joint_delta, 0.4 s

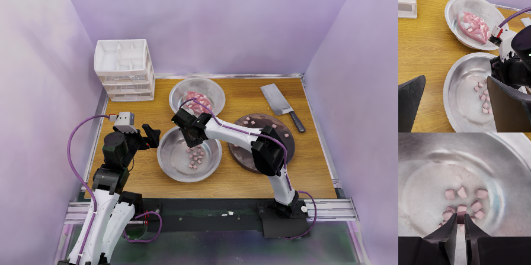R joints 55 121 99 -47 13 28, 281 70 80, 37 18 -91, 42 -91 -1, 9. L joints -11 30 36 -19 4 -17, 251 236 247, 94 -25 -25, -17 -94 30, 86. Camera -169 45 965, 50 -1 -87, -1 -100 0

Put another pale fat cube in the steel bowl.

R522550561497524517491
